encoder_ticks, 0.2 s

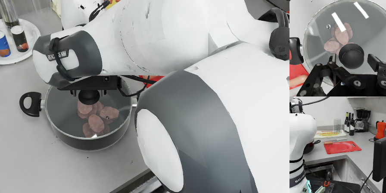R joints 25 16 0 -122 -2 137 27, 516 248 146, -1 0 -100, 0 100 0, 72. Camera 9 199 857, 57 -12 -81, -6 -99 10
2336,2225,2052,662,2030,3604,2357,72

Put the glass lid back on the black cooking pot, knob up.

2335,2187,2053,671,2031,3559,2353,72
